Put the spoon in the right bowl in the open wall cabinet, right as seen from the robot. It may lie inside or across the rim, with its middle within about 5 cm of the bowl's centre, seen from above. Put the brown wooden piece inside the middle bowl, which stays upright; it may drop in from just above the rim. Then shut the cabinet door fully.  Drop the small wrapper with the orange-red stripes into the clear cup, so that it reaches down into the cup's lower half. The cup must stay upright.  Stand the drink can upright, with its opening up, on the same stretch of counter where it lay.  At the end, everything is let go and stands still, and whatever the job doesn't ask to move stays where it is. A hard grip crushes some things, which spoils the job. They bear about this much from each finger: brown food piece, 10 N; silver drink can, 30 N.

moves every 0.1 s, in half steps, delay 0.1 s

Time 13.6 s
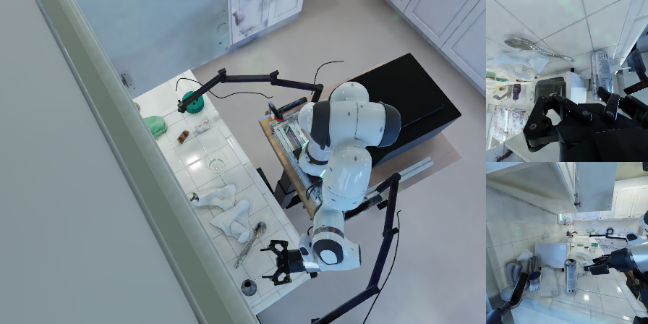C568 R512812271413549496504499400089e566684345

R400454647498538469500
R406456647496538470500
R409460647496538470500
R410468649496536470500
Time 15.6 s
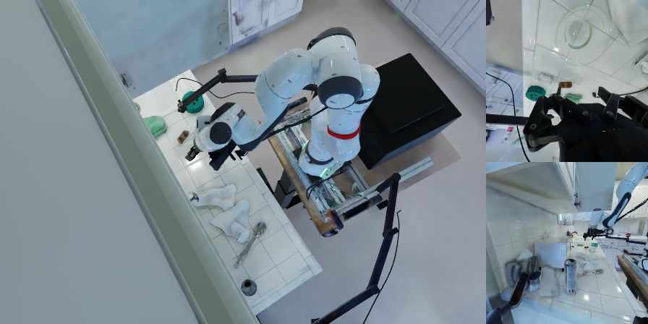C568 R448809389466590527441502419089e557677382

R419596618502506490500
R434604584504504493500
R445604559506502494500
R460578536506502494500
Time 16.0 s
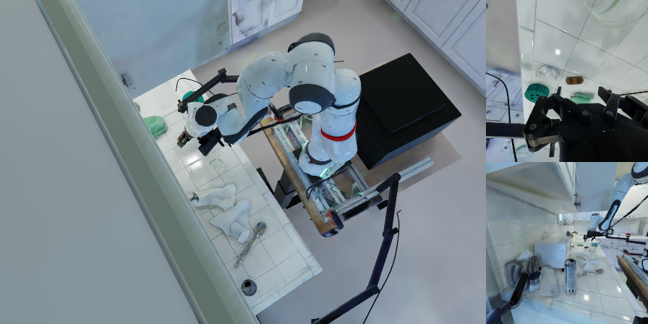C568 R440818404469592526438501421089e543682381

R471552525506502494500
R477530519507502496500
R483518517506502497500
R488516514506500497500
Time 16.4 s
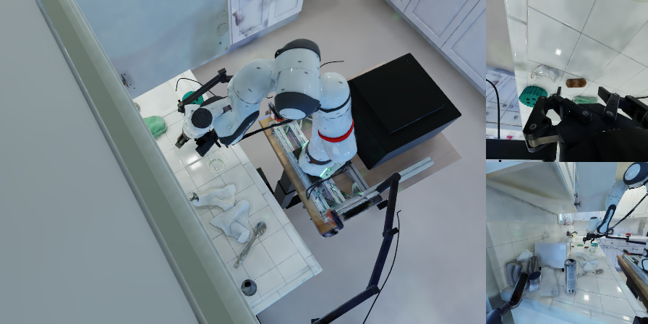C568 R437824406470592526438502421089e535686380

R490518513506502497500
R493518513504502496500
R494514511
R497508508
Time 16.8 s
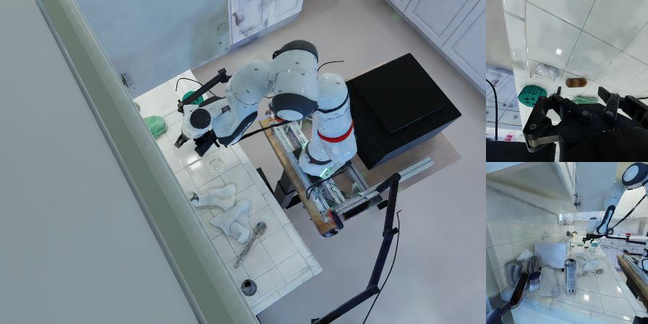C568 R435826407471592527439503421089e533687379

R500502506
R503498503
R503496500
R504496499
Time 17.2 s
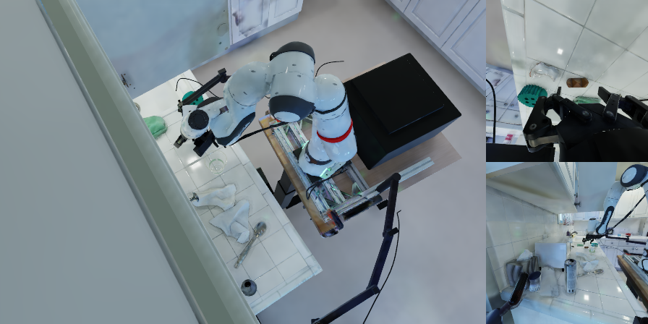C568 R435827408472592528438505422089e532688379

R503496497
R504496496
R504496496
R503496497
R503496497
R504496499
R504496499
R497510503500498500500
R493526507
R483550514500494500500
R474572519500492500500
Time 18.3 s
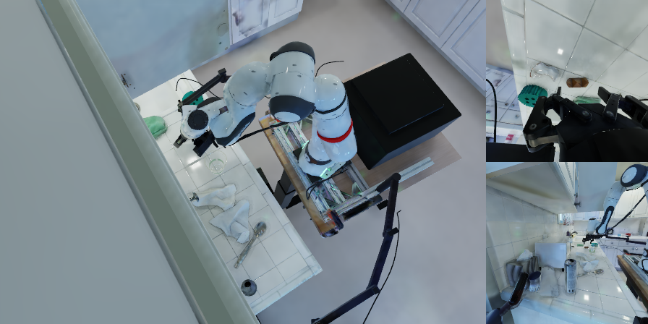C568 R435827408472592528438505422089e531689379

R466576522500492503500
R461576524500492503500
R464564521500492503500
R469552517500494503500
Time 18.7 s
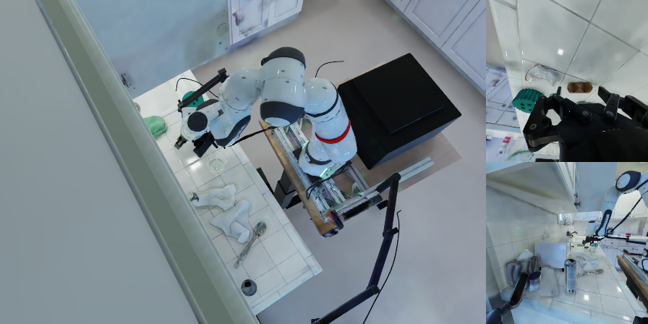C568 R433835411472592528439506421089e525693378

R474536511499494504500
R479526510499496504500
R483520505499496504476
R486516505499496504476
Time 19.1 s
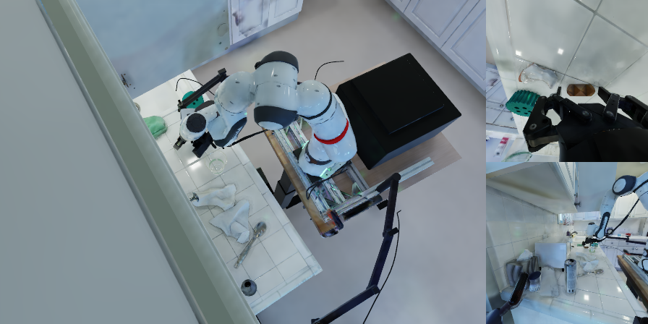C568 R432838412472592529440506420088e521696378

R487516504499496504478
R487516504499496504488
R490516504
R493514501
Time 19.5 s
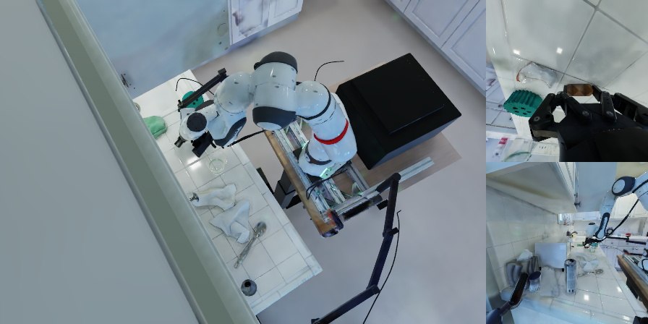C568 R431839412471591528440505420064e520697378

R494508500
R497502500
hold
hold
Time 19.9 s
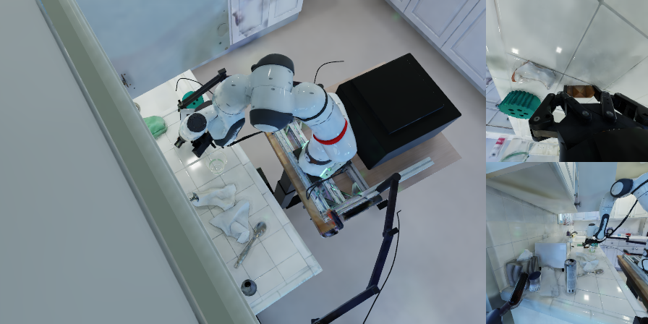C568 R430841412470591527442505419064e519699378

R501496499
hold
R509478492
R516458487
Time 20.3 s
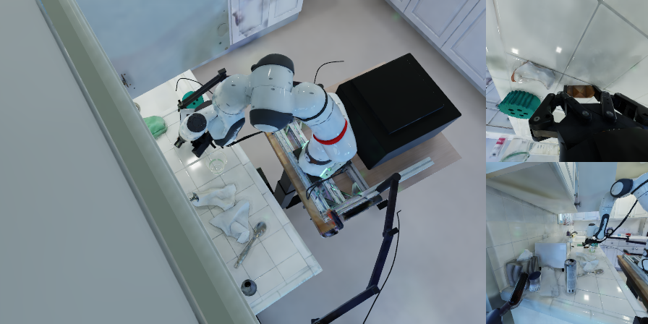C568 R430841412470591527441505419064e519699378

R526420478499498499500
R540388469496498499500
R554360464494492497500
R564344460492486497500
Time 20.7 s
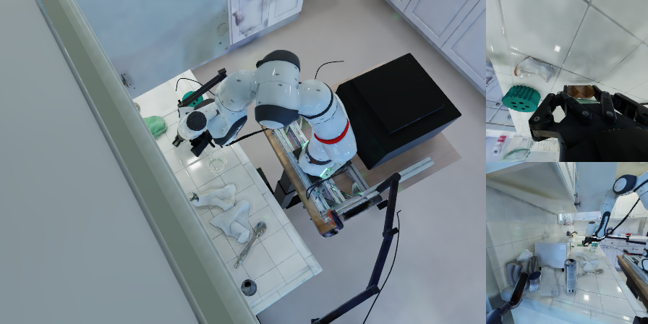C568 R429833410468591527441503419064e525694379

R570342463490480498500
R573346463489476500500
R570374466490476498500
R564398468493478498500
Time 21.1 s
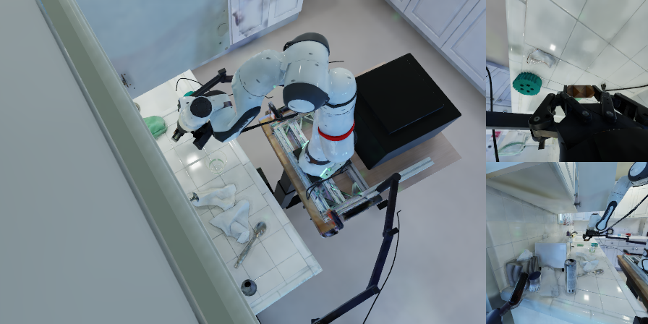C568 R432811406463591520448497415064e542683383

R555438477494484497500
R545470484497490494500
R537490489499494493500
R531500492499494493500
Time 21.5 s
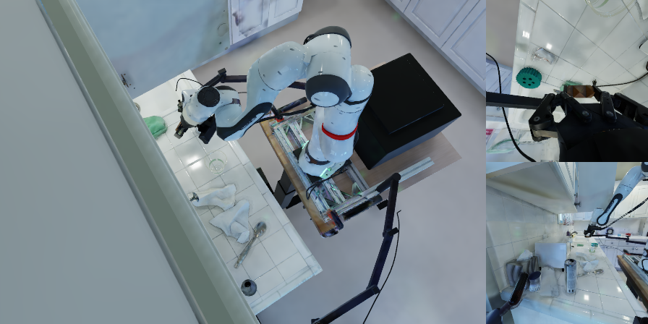C568 R436801403460590515453494412064e554678384

R524500493500496494500
R523498495500496494500
R520496495
R514494497
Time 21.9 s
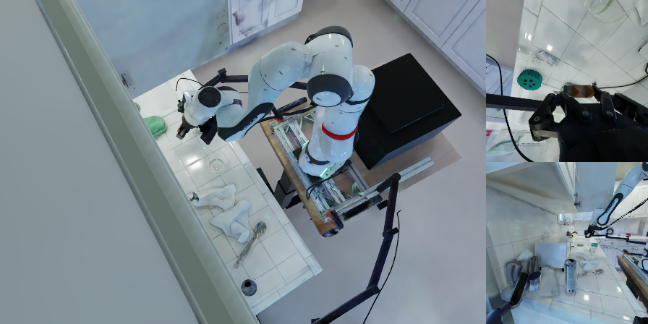C568 R438802403462591515454495412064e555678384

R510494499
R506496500
R500500500
hold
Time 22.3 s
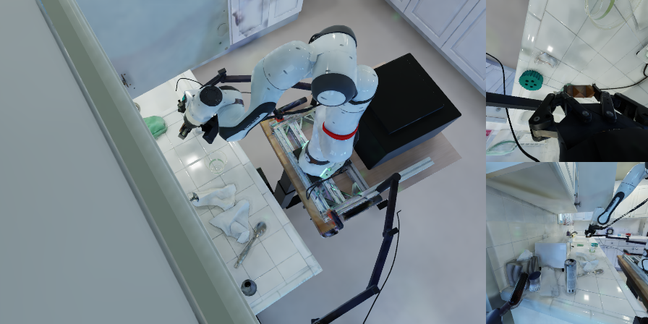C568 R440801402462592514455496411064e557677384

R496504501
R496504501
R496504501
R496504501
R496504501
R496504501
R496504501
R500480492499494504500
R503456480497486508500
R510420465497476514500
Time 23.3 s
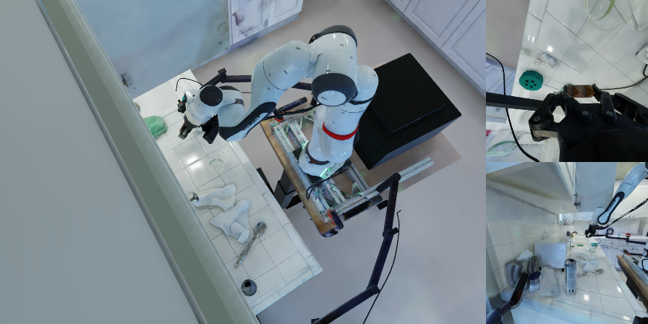C568 R440801402463592514455496411064e557677384

R519392451495470521500
R526390447495470521500
R533398451495472521500
R537404452497472520500
